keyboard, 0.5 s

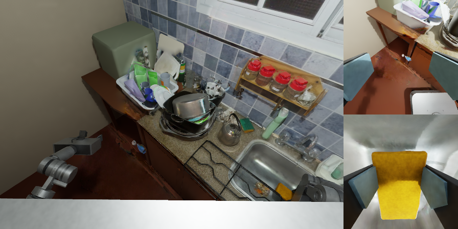R 641 961 214, 8 99 9, -67 12 -73, 54. L -391 679 414, 1 66 75, 100 0 -2, 82. Base. Camera 1099, 0 77 64, 100 0 0

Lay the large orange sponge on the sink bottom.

R> a5 f22 k1 j1 x6 L> f1
